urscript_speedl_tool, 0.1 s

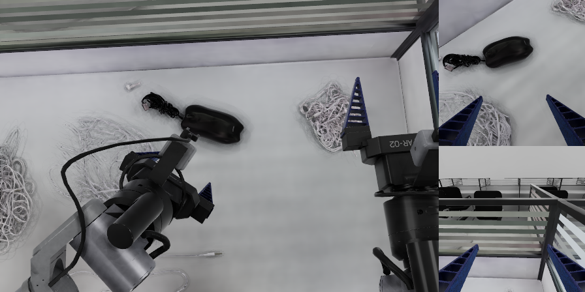R 239 708 224, -9 4 99, 100 0 9, 103. L -62 948 137, 32 80 50, 84 1 -55, 99. Camera 1023, 0 98 19, 100 0 0

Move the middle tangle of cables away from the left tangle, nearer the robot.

speedl(in_tool([0.000, 0.000, 0.000, 0.00, 0.00, 0.00]), a=5) # right
rq_move(0) # right
speedl(in_tool([-0.074, -0.082, -0.050, 0.15, -0.16, -0.18]), a=5) # left
rq_move(8) # left
